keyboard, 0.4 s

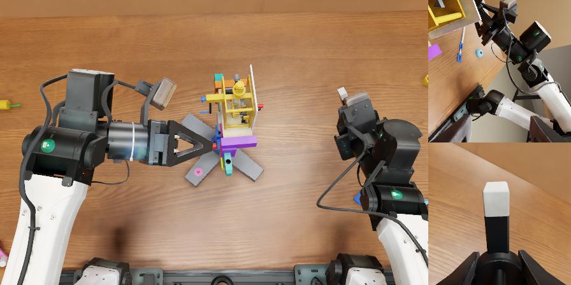R 290 705 320, -7 48 88, 89 -37 27, 32. L -21 553 193, 94 33 5, 33 -89 -30, 47. Camera 913, 0 94 34, 100 0 0

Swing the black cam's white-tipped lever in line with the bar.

R> a39 r20 s18 i8 q7 l3 x32 L> d1 f13 s1 k11 q2 l2 x1
